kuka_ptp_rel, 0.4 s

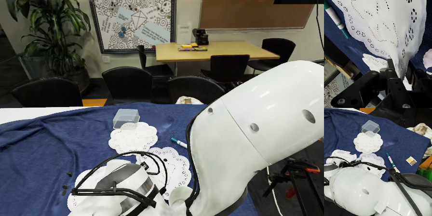R joints 18 78 1 -56 -56 105 81, 709 28 51, 7 -81 -58, 59 50 -64, 22. Camera 507 347 588, 27 -78 -57, -95 -32 -1

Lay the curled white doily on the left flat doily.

PTP_REL {A1 -0.13, A2 -0.20, A3 0.14, A4 -0.29, A5 -0.09, A6 0.06, A7 -0.12}
GRIP(0.0)
